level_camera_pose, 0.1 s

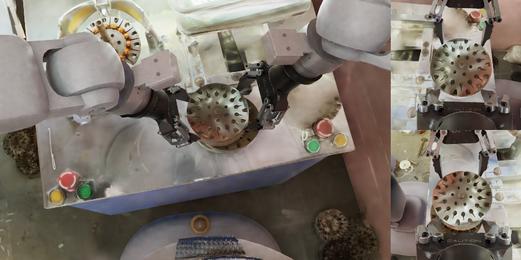R 88 733 221, -40 91 -13, -17 7 98, 78. L -4 741 203, 46 89 4, 21 -7 -97, 78. Camera 836, 0 97 24, 100 0 0
R522683305460591487483507598078 L499685301546589504521493403078

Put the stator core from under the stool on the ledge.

R517678303458590487482506598075 L499679300548587505519495402076
